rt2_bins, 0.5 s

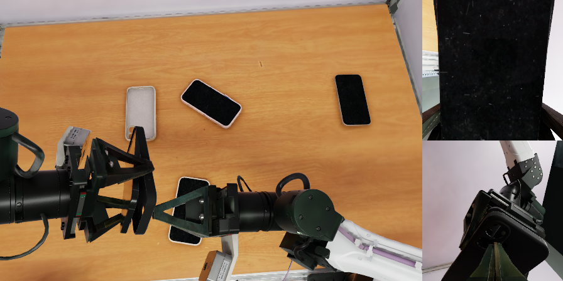R 135 55 347, 2 95 30, -5 -30 95, 0. L 167 91 361, 12 -85 -51, 50 -39 77, 75. Camera 58 -6 816, 35 -2 -94, -7 -100 -1

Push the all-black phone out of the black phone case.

0 146 107 109 120 151 92 37 154 116 101 133 109 155 90
